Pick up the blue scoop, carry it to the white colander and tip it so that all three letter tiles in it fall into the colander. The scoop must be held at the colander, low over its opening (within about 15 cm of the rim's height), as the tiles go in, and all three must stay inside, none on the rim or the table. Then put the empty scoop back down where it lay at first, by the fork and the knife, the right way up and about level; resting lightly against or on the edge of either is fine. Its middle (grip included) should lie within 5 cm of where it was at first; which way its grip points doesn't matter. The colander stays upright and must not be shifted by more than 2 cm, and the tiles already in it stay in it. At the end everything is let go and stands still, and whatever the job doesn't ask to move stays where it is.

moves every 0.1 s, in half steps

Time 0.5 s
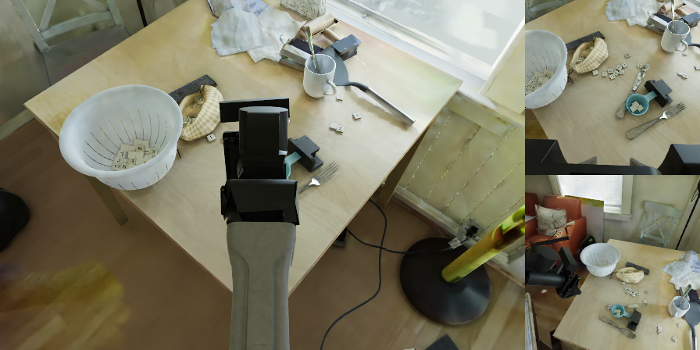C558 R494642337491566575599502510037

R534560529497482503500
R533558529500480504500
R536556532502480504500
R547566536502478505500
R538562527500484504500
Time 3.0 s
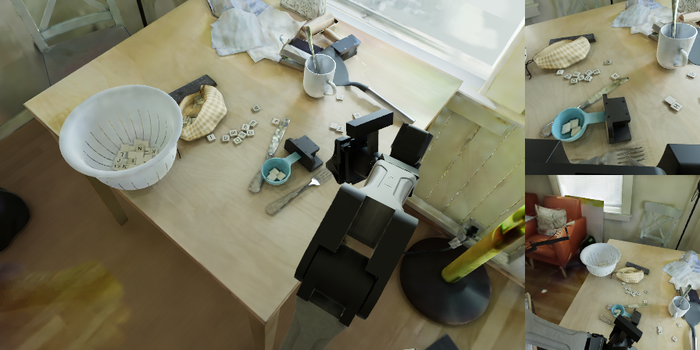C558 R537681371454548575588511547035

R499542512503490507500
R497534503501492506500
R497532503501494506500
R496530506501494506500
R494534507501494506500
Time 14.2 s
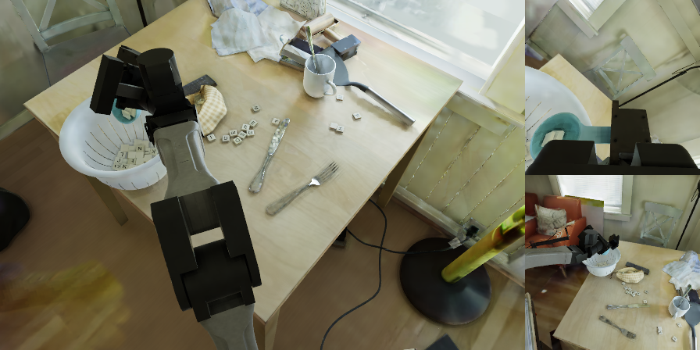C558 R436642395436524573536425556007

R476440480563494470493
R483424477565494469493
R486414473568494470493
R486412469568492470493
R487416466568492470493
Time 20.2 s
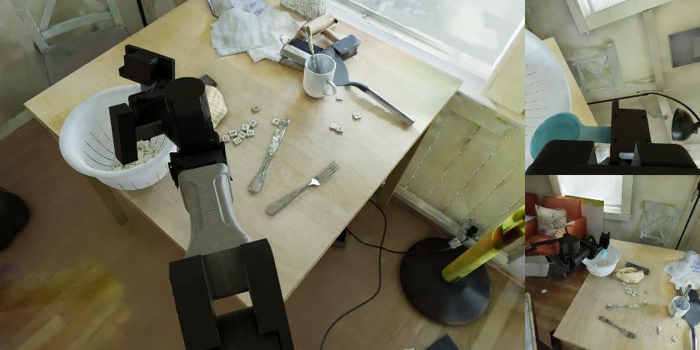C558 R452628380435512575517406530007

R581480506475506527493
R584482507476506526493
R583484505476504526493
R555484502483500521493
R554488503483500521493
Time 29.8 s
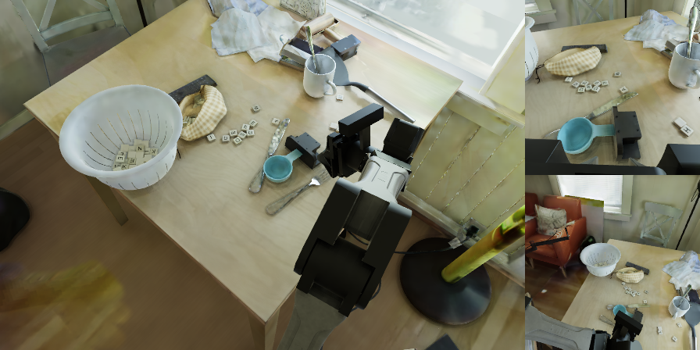C558 R532680376447541574583507555035

done
